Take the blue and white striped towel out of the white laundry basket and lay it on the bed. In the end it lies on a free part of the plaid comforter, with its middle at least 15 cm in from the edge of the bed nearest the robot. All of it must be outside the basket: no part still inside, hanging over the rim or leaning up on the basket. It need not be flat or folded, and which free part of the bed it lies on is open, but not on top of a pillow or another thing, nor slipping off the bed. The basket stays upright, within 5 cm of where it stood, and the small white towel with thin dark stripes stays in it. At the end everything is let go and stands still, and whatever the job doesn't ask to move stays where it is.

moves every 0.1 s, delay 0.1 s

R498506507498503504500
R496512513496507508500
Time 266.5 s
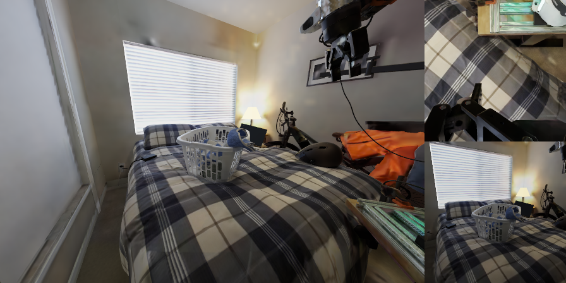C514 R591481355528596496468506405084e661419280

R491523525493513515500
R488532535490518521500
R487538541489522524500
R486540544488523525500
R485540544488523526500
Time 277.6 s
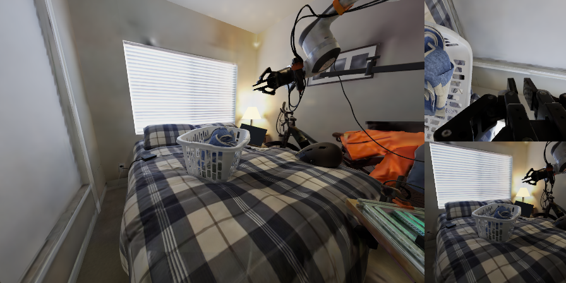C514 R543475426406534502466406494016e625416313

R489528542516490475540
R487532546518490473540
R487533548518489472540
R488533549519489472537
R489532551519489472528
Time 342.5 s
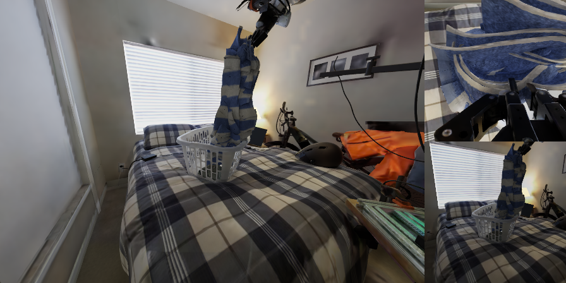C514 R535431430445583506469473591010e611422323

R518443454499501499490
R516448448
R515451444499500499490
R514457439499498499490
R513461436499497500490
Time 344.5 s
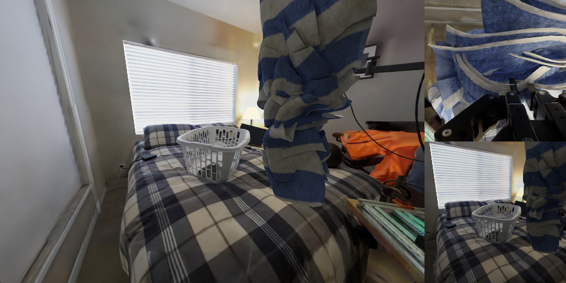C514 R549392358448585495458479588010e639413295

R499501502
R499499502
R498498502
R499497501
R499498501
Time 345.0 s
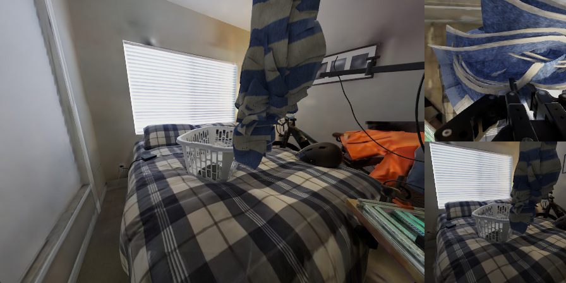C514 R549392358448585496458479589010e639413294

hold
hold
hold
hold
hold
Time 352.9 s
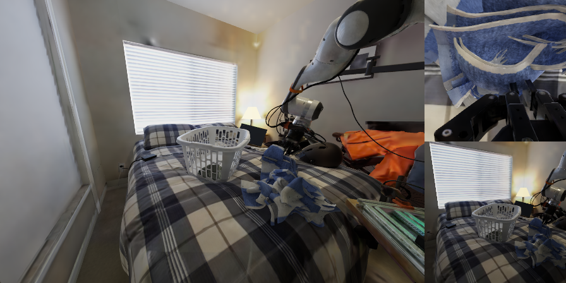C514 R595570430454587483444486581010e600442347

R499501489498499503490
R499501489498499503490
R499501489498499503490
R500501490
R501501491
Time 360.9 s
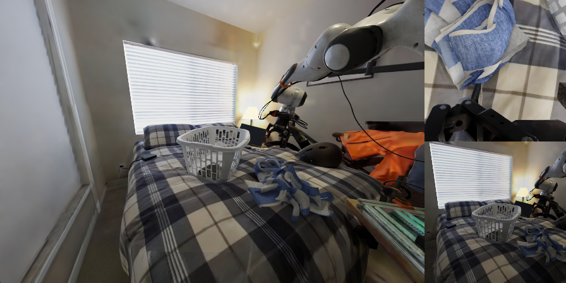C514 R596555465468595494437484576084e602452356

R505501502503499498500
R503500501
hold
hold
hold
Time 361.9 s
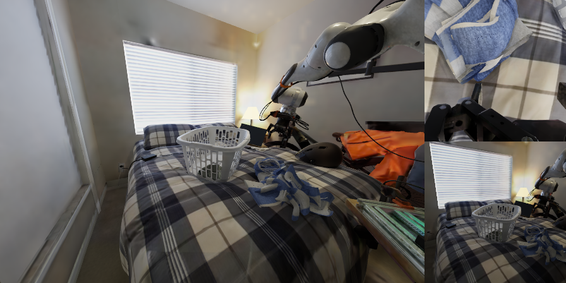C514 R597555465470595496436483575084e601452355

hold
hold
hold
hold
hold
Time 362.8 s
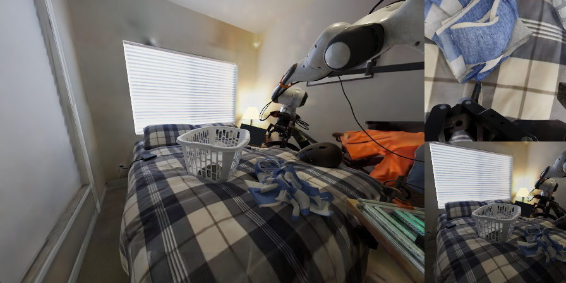C514 R597555465470595496436483575084e601452355

done
